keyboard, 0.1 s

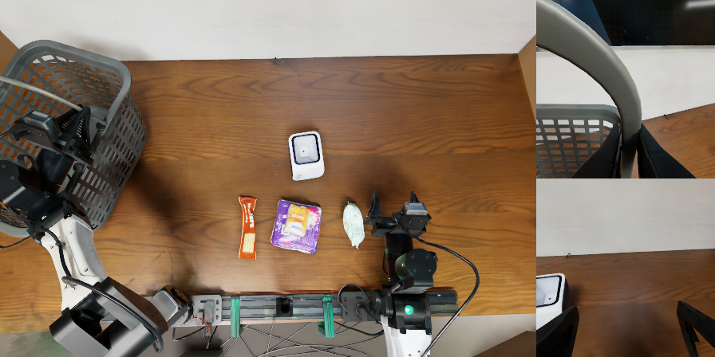R 286 760 210, 4 9 99, 100 -2 -4, 81. L -363 588 330, 33 -3 94, 94 -2 -33, 13. Camera 944, 0 95 32, 100 0 0

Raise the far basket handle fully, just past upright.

R> x1 L> d1 x13
